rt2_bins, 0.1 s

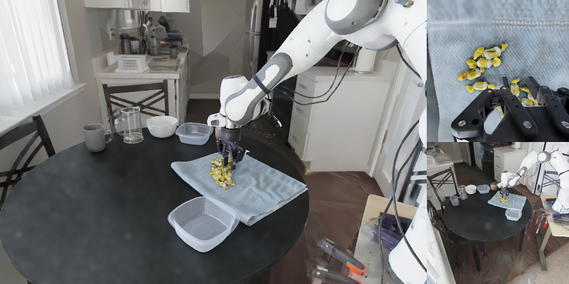R 614 -238 29, 0 -1 -100, -97 26 0, 38. Camera 152 589 550, 50 -76 -41, -83 -55 2

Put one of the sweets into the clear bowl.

0 128 128 128 128 128 128 144
